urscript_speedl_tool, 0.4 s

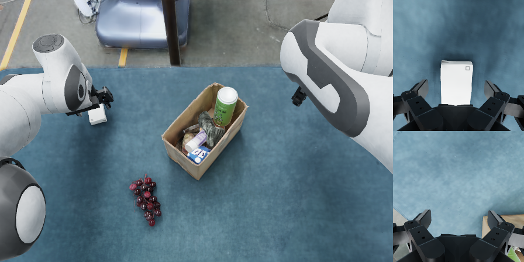R 283 643 385, 1 100 -1, -67 0 -74, 85. L -340 847 436, -1 100 -1, -95 -1 -30, 85. Camera 885, 0 92 39, 100 0 0

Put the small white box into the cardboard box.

speedl(in_tool([0.001, 0.001, 0.001, 0.00, 0.00, 0.00]), a=5) # right
rq_move(0) # right
speedl(in_tool([-0.001, 0.000, 0.000, 0.00, 0.00, 0.00]), a=5) # left
rq_move(0) # left
